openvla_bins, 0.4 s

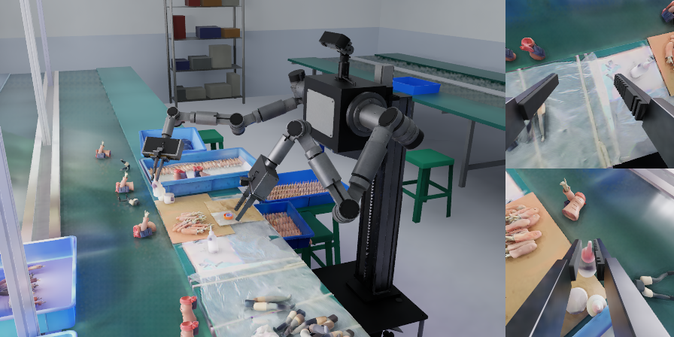R -400 37 2029, -18 91 -37, -97 -9 24, 14. L -43 132 1506, -54 80 25, -9 -35 93, 62. Camera 869, 0 -94 -34

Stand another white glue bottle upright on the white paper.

147 112 87 127 153 138 0 128 128 128 128 128 128 169
